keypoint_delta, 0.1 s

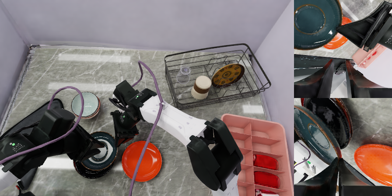R -95 735 235, -53 83 -17, 79 56 26, 4. L -144 649 192, 42 82 39, 59 -57 58, 24. Camera 827, 2 87 49, 100 -2 0

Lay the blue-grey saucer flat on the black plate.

R468524514506492466496489468 L497497500499500500498500500
